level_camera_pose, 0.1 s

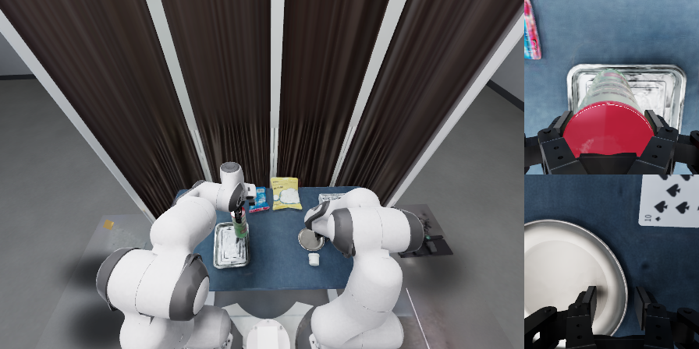R 290 1126 533, -11 99 -1, 99 11 -6, 35. L -133 921 560, 0 100 0, 11 0 -99, 64. Camera 1150, -2 75 66, 100 3 0
R573782383489599499599511494035 L467730390500600500511500401064

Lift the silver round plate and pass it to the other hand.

R573782384490599501599510494031 L467730390500600500511500401024
